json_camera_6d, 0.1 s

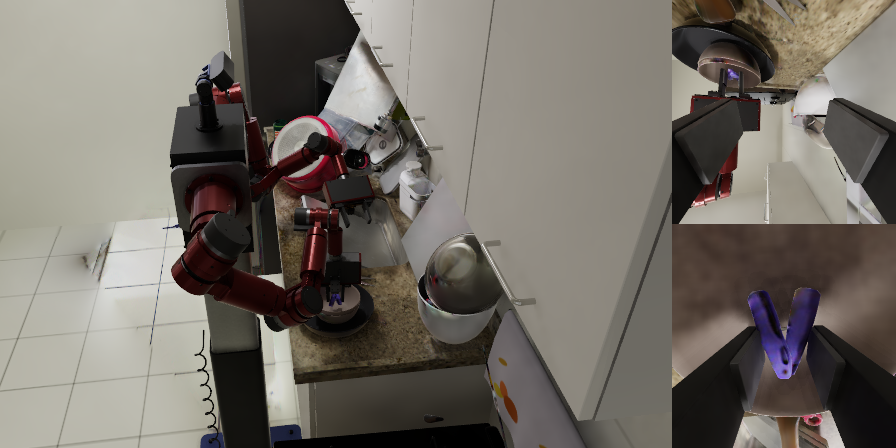R -2 214 1891, 0 82 57, -100 0 1, 32. L 69 -11 2009, 27 87 -41, 95 -17 27, 61. Camera 1459, 0 -83 -56
{"right": {"position": [-0.002, 0.214, 1.891], "rotation": [-0.007, 0.566, -0.824, -1.000, -0.001, 0.007], "gripper": 0.032}, "left": {"position": [0.069, -0.011, 2.009], "rotation": [-0.163, 0.467, 0.869, 0.948, -0.171, 0.269], "gripper": 0.061}}

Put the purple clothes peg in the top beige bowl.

{"right": {"position": [-0.003, 0.226, 1.898], "rotation": [-0.007, 0.564, -0.826, -1.000, -0.003, 0.006], "gripper": 0.022}, "left": {"position": [0.069, -0.012, 2.010], "rotation": [-0.162, 0.467, 0.869, 0.948, -0.171, 0.269], "gripper": 0.060}}
